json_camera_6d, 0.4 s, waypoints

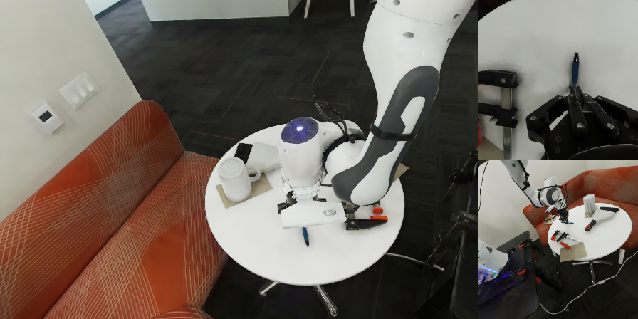R 179 173 749, 19 67 72, -98 15 13, 9. Camera 703, -19 -67 -72
{"arm": {"position": [0.179, 0.173, 0.749], "rotation": [0.021, 0.727, -0.686, -0.981, 0.148, 0.127], "gripper": 0.009}}

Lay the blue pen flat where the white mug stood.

{"arm": {"position": [0.173, 0.120, 0.718], "rotation": [0.063, 0.723, -0.688, -0.979, 0.179, 0.099], "gripper": 0.000}}
